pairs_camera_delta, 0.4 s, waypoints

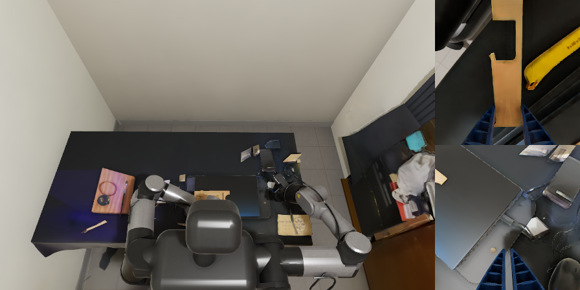R 294 239 1306, -35 9 93, 76 -56 34, 6. L -30 421 1322, 0 52 86, -68 -63 38, 28. Camera 1402, 0 -51 -86

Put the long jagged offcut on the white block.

R: position x=+0 y=+0 z=+0 rotation rx=+0.0 ry=+0.0 rz=+0.0 grip=-1 | L: position x=-79 y=-58 z=-4 rotation rx=-0.1 ry=-12.9 rz=-21.9 grip=-28
